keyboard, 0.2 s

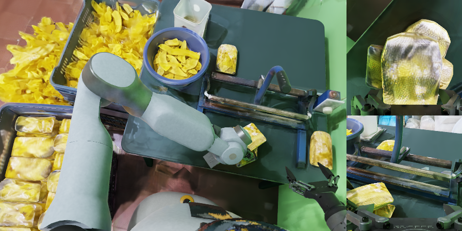R 405 812 119, -12 58 80, 99 3 12, 103. L 254 931 217, 37 90 24, -54 0 84, 84. Camera 1027, 0 94 33, 100 0 0

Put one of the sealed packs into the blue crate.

L> a1 r22 x22
